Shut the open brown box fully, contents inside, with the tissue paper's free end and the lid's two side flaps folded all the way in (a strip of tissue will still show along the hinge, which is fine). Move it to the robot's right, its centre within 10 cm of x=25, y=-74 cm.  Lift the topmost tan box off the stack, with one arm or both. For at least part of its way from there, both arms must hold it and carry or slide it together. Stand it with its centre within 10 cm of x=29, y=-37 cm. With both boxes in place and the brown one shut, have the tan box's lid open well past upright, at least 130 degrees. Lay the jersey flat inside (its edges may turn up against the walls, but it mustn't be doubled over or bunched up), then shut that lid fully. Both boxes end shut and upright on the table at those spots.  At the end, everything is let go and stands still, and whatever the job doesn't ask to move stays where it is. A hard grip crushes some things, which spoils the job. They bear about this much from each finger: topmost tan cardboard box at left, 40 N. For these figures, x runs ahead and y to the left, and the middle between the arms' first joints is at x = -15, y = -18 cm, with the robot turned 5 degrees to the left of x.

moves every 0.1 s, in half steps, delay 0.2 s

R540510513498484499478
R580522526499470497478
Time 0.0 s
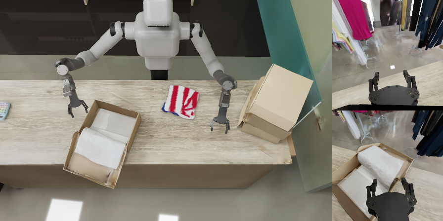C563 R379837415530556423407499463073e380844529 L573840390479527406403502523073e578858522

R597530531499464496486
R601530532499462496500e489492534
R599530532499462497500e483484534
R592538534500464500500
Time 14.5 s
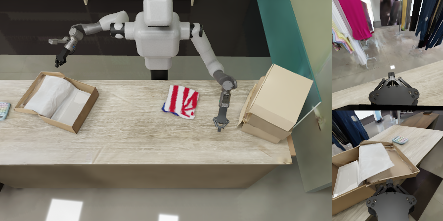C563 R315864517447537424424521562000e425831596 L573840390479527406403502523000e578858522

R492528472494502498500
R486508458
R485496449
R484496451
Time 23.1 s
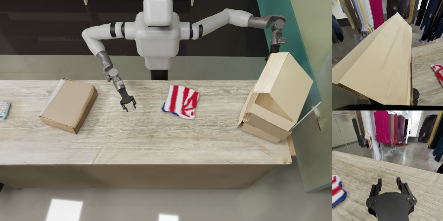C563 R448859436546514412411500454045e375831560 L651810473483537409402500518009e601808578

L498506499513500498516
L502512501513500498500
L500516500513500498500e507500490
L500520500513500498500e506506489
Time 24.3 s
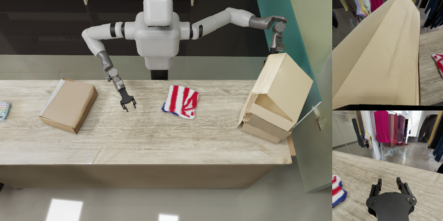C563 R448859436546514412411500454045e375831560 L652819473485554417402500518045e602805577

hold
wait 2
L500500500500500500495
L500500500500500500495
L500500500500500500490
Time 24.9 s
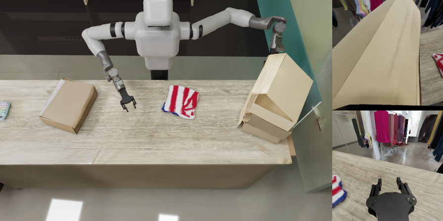C563 R448859436546514412411500454045e375831560 L652820473485554417402500518044e602805577

L500500500500500500490
L500500500500500500490
L500500500500500500490
L500500500500500500490
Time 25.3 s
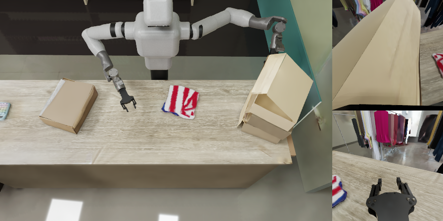C563 R448859436546514412411500454045e375831560 L652820473485554417402500518031e602805577

L500500500500500500490
L500500500500500500490
L500500500500500500490
L500500500500500500492
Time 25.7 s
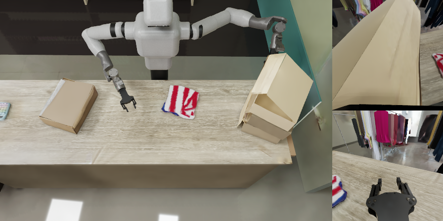C563 R448859436546514412411500454045e375831560 L652820473485554417402500518016e602805577

L500500500500500500493
L500500500500500500494
L500500500500500500495
L500500500500500500495
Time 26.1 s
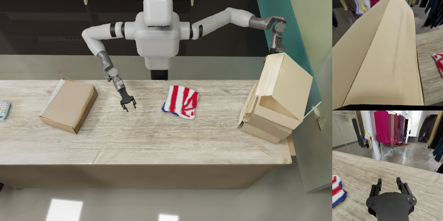C563 R448859436546514412411500454045e375831560 L651820473485554417402500518007e602805577

L500500500500500500495
hold
hold
hold
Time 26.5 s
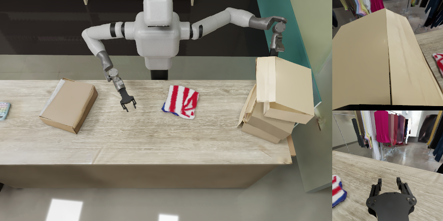C563 R448859436546514412411500454045e375831560 L652820473485554417402500518003e602805577

L499500502500500500505
hold
hold
hold
L500500500500500500490
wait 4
L500486500
L500474500
L496466494
L490466493
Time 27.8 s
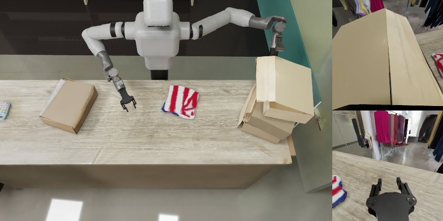C563 R448859436546514412411500454045e375831560 L651818474485555418402500518003e602804577

L449476477500508500498
L413486464500512500498
L393492459498516499498e493530502
L393494461498514499498e494532498
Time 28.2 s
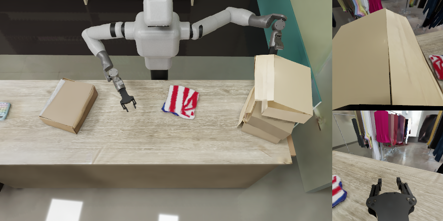C563 R448859436546514412411500454045e375831560 L642814470481555419402499522003e602805577

L392490457498514499498
L391492459499516497498
L393494459499516497498
L391494459498514499498
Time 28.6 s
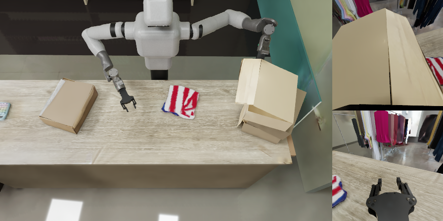C563 R448859436546514412411500454045e375831560 L620813462474555421405499531003e602809576

L392492457498514499498
L389492458498516499498
L391492459499516497498
L391492459499516497498e522490463
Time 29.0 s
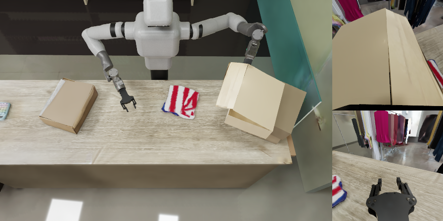C563 R448859436546514412411500454045e375831560 L599812454466555423408499540003e604811572

L391492459498516499498e525482460
L393498461501516498498
L393496461501514498498
L391492459499516497498
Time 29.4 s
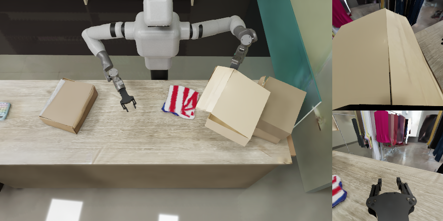C563 R448859436546514412411500454045e375831560 L577811445458555427413499549003e609810563

L393494459499516497498
L393494459498514499498
L436496477498510499498
L479498493
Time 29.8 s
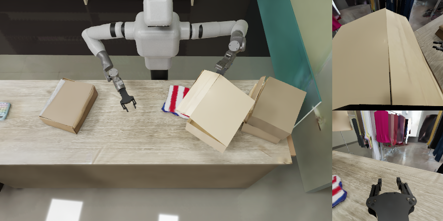C563 R448859436546514412411500454045e375831560 L555810437452555432418499557003e614806552

L502496494
L501494496
L501496496
L501496498
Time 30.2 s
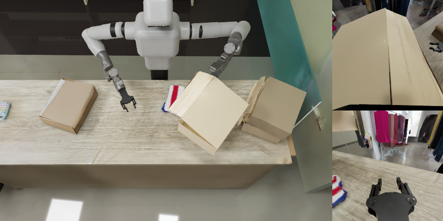C563 R448859436546514412411500454045e375831560 L552811437450555433419499559003e615804548

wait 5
L500502500e501500498
L503506499e500502500
L504514495e500506500
L506522494502498501498e497512501
L506528494e497516501
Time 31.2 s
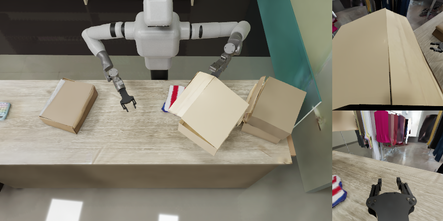C563 R448859436546514412411500454045e375831560 L553811436450555432419500559003e615804547

L505534491501498503498e497520503
L501540492e495522503
L498546493503500503498e496526501
L492550493503504503498e495528496
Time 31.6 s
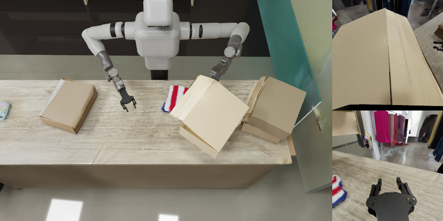C563 R448859436546514412411500454045e375831560 L554818434451555432419499558003e614808547

L483552493501506504498e494532494
L477556493503506505498e494534494
L468558496503508505498e493534489
L459556497501510504498e492534485
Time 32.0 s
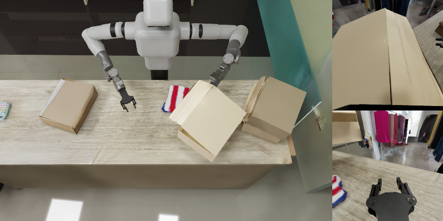C563 R448859436546514412411500454045e375831560 L552829432448555435420497560003e613813546

L452556499501512503498e491534482
L442556503501516503498e492534479
L435552506501518503498e491532476
L430550509501518503498e490532474
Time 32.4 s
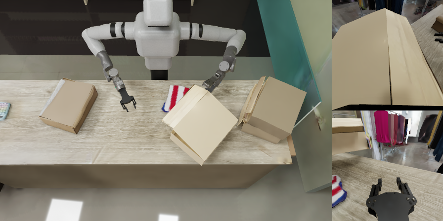C563 R448859436546514412411500454045e375831560 L543840432442555439426496567003e612820543

L427544512499520502498e490530474
L424542515499522502498e490526472
L425538518497520501498e490522472
L429534519498520499498e490520474
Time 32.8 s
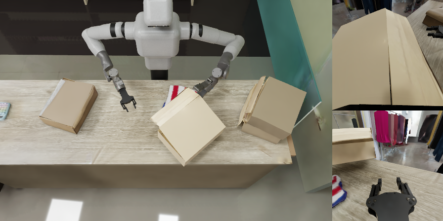C563 R448859436546514412411500454045e375831560 L529850434434554448436496576003e610825538

L434530523498520499498e492518472
L440524523498518499498e491514474
L450520520498516499498e493512477
L457514518498514499498e493510481
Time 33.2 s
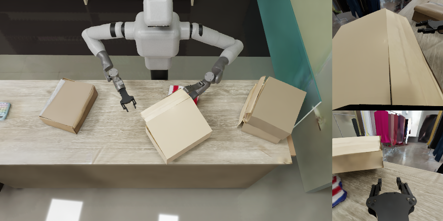C563 R448859436546514412411500454045e375831560 L517857437429555456446498584003e608829533

L467510512498510499498e494506486
L478506510500506500498e497504491
L490502505e499502497
L495500503
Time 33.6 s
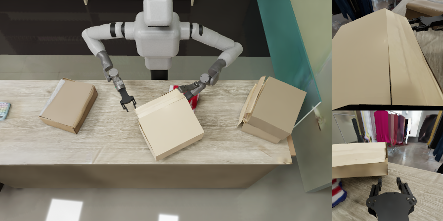C563 R448859436546514412411500454045e375831560 L511859440426555460452499588003e607830530

hold
L497500503
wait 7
R515502467
R530504434497500497500
R536496419495500496500
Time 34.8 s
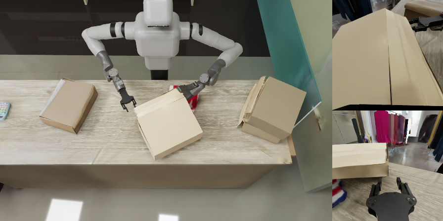C563 R449860434546515412411500454045e377834557 L510859440426555461453499588003e607830529

R538496420495498496500
R529466442494498498500
R516444463494500498500
R512430476492500498500e512514481
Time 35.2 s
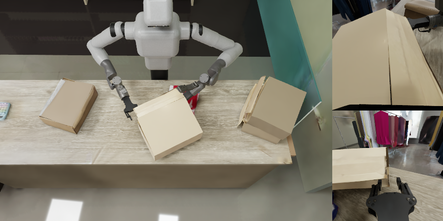C563 R456859419546511412411501454045e382845547 L510859440426555461453499588003e607830529

R509432478494500498500e512516481
R515462465487500494500
R522492450482500490500
R527524448488500492500
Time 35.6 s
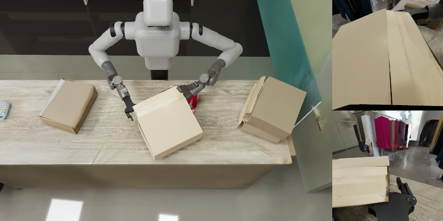C563 R458846414547503412412500453045e386849541 L510859440426555461453499588003e607830529

R527522448491500495500
R522520459511500506500
R517518468529500515500
R511506478532500519500
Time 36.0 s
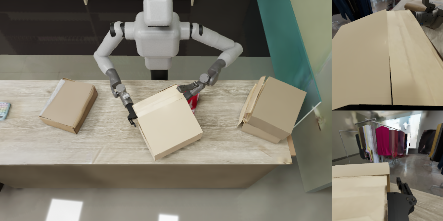C563 R463852404546502411411501454045e392854533 L510859440426555461453499588003e607830529

R509508484532500519500
R505510491530498518500
R504512493530498518500
R504512493532500519500e527502441
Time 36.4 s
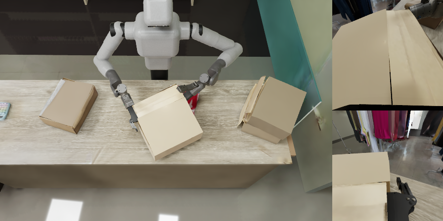C563 R465856401544530416411501454045e394854523 L510859440426555460452499588003e607830529

R504510493532500517500e533500435
R502500492517500507500
R499492491
hold
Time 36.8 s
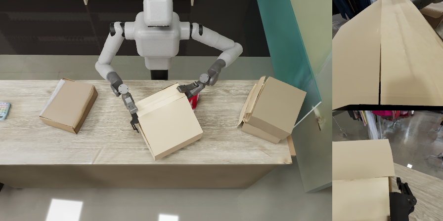C563 R466859400540551424412501453045e397854514 L510859440426555461452499588003e607830529

hold
hold
R498500499502500501460
R498500499500500500460
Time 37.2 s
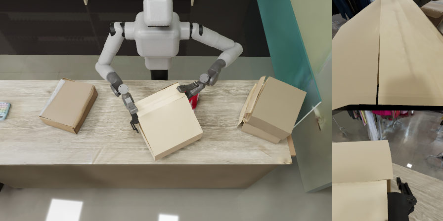C563 R465859400540551424412500453045e397853513 L510859440426555461452499588003e607830529

R498498499500500500468
R499502502500500500488
R499502502502500501494
R499502502500500500494
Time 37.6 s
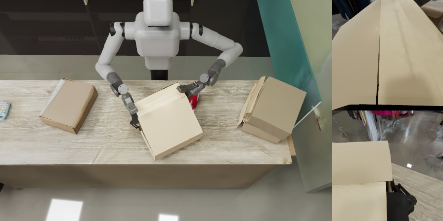C563 R465859400540551424412500453007e397853513 L510859440426555461453499588003e607830529

R500500500500500500494
R466502521500504500494 L470502514500502500498
R430504541500506500494 L438502529500506500498
R415506550500506500494 L423504538500508500498
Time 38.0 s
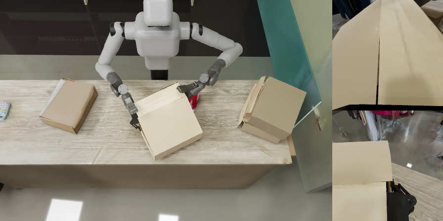C563 R463859401539551424411500454007e395853516 L508859441426555461453499588003e606832528

R415504550500506500494 L423504538500508500498
R415506550500508500494 L423504538500508500498
R416506551502508501494 L425504539500508500498
R416512551502508501494e450450585 L425510539500508500498
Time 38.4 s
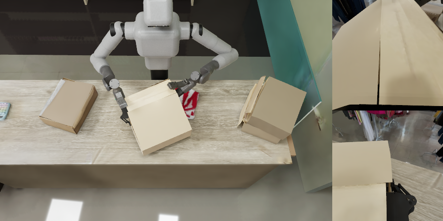C563 R446860411536551422409501459007e385848531 L493860449424555465457499591003e600840524

R416518551499506502494e455446587 L425514539500508500498
R416524553501506503494 L424520541502508501498
R416528553502508501494 L425522539502508501498
R416528551502508501494 L425522539500508500498e460526475
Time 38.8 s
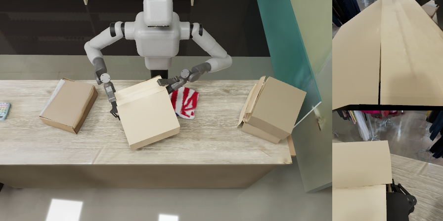C563 R429862421532551420407500463007e378840547 L478863456422555468462500592003e592847520

R416528551502508501494 L425524539500508500498e460522473
R421528550502508501494 L428522536500508500498
R425530550502508501494 L432524535502508501498
R449528534 L454522525
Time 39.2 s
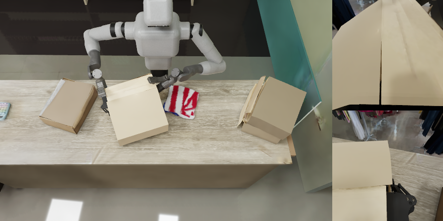C563 R413866430528551418405500468007e377833562 L463867463421554472466500594003e584853516

R471524520 L472520516
R484520512 L482518509
R489522509 L487518506e503494490
R494514504 L495510503e507492490
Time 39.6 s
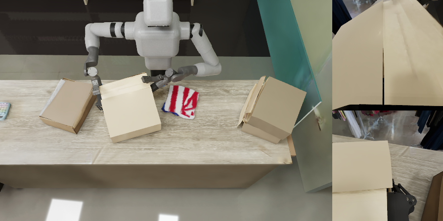C563 R405871435526551418405500470007e379830569 L456871467420555474469499595003e579856514

R499508504 L500504500
R501508504
R501508504
R501506503
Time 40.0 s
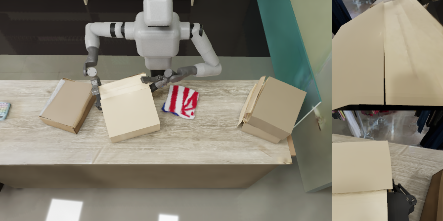C563 R404872435526551418405500470007e379829570 L456873467420554474469499595003e579855513

R501506503
R501506503
R499506502
R499506502 L499498502500500500540
R499504502 L499496502500500500540
R499504502 L507460492484512499534
R499504502 L513428479470524497514
R499504502 L522418457460526494500
R499504502 L524422445457524490500
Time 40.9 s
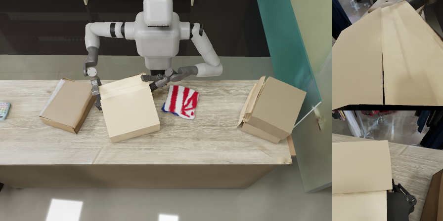C563 R404872435526551418405500469007e379829570 L456865466418552476477509597045e582850508

R499504502 L526426437457522488500
R499504502 L527428435457522488500
R499504502 L530440426459520489500
R499504502 L532450420464518488500
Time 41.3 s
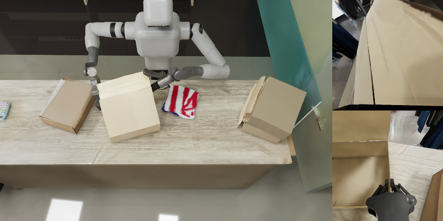C563 R404872435526551418405500469007e379829570 L460850455417550476497538592045e588837496

R499504502 L536458413466516489500
R499504502 L535460410466516489500
R499504502 L536470407470514488500
R499504502 L534474406471514491500
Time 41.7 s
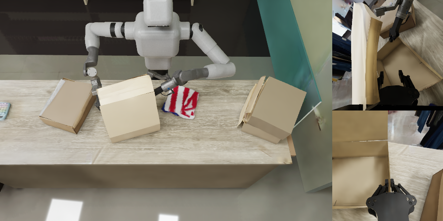C563 R404872435526551418405500469007e379829570 L466840440417550476513560579045e592825490

R499504502 L533484403471514491500
R499504502 L531490405473512491500
R499504502 L530498407480510489500
R499504502 L531506411487508487500
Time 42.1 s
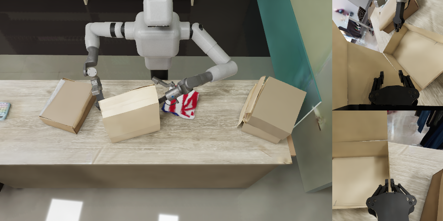C563 R404872435526551418405500469007e379829570 L473836422417550476526574562045e591819486

R499504502 L535514477490516480500
R499504502 L540522544490524472500
R499504502 L545526588490530465500
R499504502 L547528603490532465500
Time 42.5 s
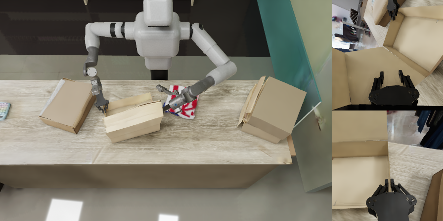C563 R404872435526551418405500469007e379829570 L480839417422560482545574551045e590815483

R499504502 L545526609490532465500
R499504502 L547528610493532464500
R499504502 L544526611492534466500
R499504502 L544526611490534465500e527454519
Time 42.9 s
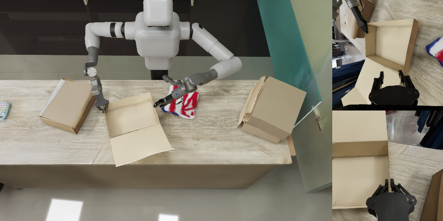C563 R404872435526551418405500469007e379829570 L489845439437578494573561532045e597809488

L546526611490532465500e524448516
L548526612491532463500
L543536602491534463500
L536546591490534465500
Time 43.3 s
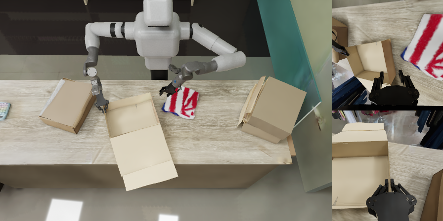C563 R404872435526551418405500469007e379829570 L499851462459591502591541509045e600802490

L525570565492534466500
L519590540493534464500e452462447
L510608522493534462500e428480429
L505618510493534462500
